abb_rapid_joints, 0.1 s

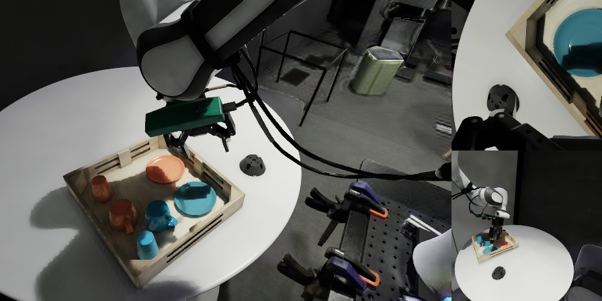R joints 26 28 -20 -109 3 118 67, 540 48 112, -30 -15 -94, 82 46 -33, 84. Camera 323 442 542, 30 -67 -68, -87 -48 10
MoveAbsJ [26.4,28.4,-20.2,-109.0,3.2,117.9,66.5], vmax, fine, tool0;
g_MoveTo 84.4;

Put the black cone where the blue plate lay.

MoveAbsJ [25.3,19.4,-22.2,-122.5,1.3,129.4,61.7], vmax, fine, tool0;
g_MoveTo 84.6;
